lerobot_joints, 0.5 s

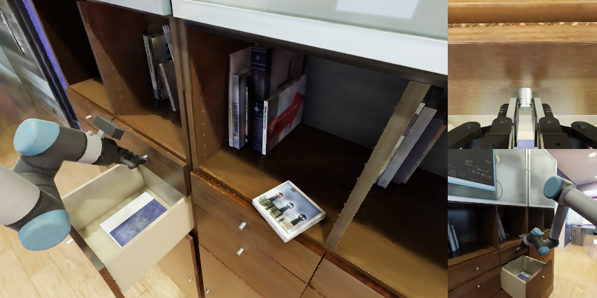R joints -190 -36 109 -208 -82 -7, 716 36 -68, 70 0 -71, 0 -100 0, 11. Camera 458 -510 430, 59 49 -64, 64 -77 0
{"j1.pos": -190.4, "j2.pos": -36.0, "j3.pos": 109.4, "j4.pos": -207.7, "j5.pos": -82.5, "j6.pos": -7.3, "grip.pos": 13}

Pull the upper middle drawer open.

{"j1.pos": -190.8, "j2.pos": -36.9, "j3.pos": 111.9, "j4.pos": -209.3, "j5.pos": -82.2, "j6.pos": -7.5, "grip.pos": 0}
